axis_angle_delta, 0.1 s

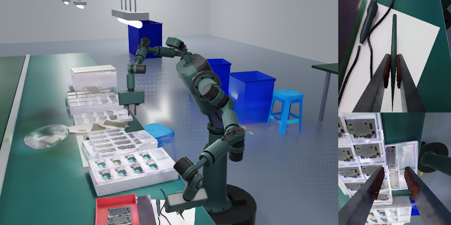R 583 -42 183, 0 0 -100, -99 -16 0, 30. L 434 755 43, 11 -53 -84, -98 -18 -1, 7. Base. Head 11 62. Camera 642 1835 871, -14 -93 -34, -99 15 0

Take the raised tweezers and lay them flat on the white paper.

right gripper: 3.0
left position: -0.1 -0.5 -2.3; rotation: -0.48 0.87 -0.12 0.6; gripper: 0.0
head: 0.1 0.0
